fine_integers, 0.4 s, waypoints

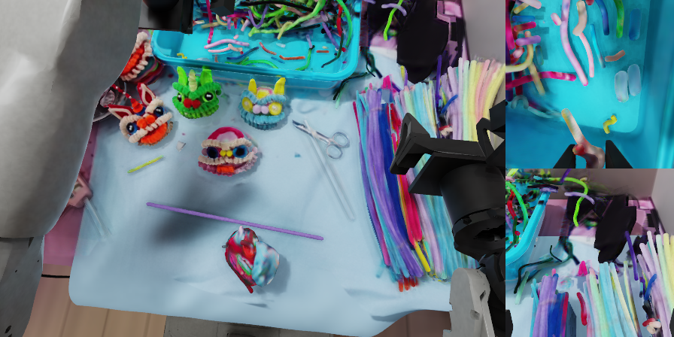R 448 -253 153, 93 -1 -36, -2 -100 -1, 89. L 633 126 107, 30 -9 -95, -95 6 -31, 17. Camera 253 -38 510, 31 6 -95, 9 -100 -4
44785,-25303,15274,25889,-315,17783,8910,63324,12575,10679,-20121,21639,-4156,1726

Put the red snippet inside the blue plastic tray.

44906,-25302,15473,25889,-315,17782,8910,66583,14098,3741,-20051,21772,-3985,1321
